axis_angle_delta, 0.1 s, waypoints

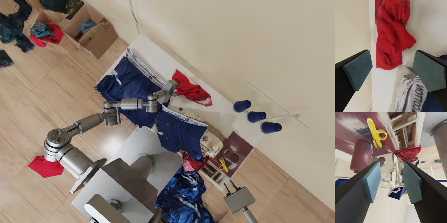R 357 -476 149, 31 70 -65, -92 40 -1, 34. L 629 171 88, 59 -16 -80, -81 -8 -58, 65. Camera 369 26 1308, 9 7 -99, 63 -78 0

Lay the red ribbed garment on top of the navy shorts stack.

right position: 0.0 0.0 0.0; rotation: -0.92 0.38 -0.04 0.5; gripper: 3.3
left position: 0.0 0.3 -0.6; rotation: 0.69 0.53 0.50 0.1; gripper: 6.6
